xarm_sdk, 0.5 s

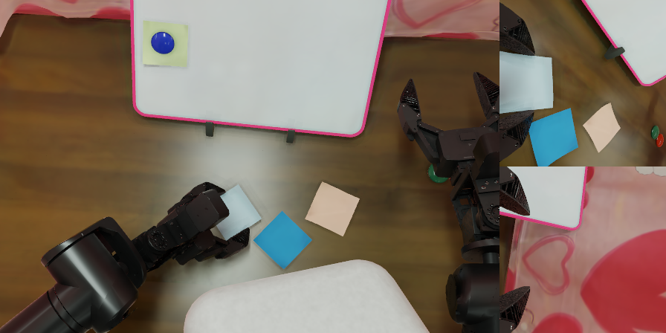R 478 -236 223, 94 14 -30, 16 -99 2, 92. L 271 68 19, 37 -53 -76, -81 -59 1, 73. Camera 161 35 1122, 17 1 -99, 6 -100 0
right.set_servo_cartesian([478.0, -236.2, 223.4, 176.9, -72.3, 12.0])
right.set_gripper_position(850)
left.set_servo_cartesian([271.3, 67.5, 19.0, 179.3, -40.3, -53.5])
left.set_gripper_position(668)

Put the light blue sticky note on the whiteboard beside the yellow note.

left.set_servo_cartesian([270.9, 71.4, 47.8, 180.0, -41.5, -53.8])
left.set_gripper_position(615)
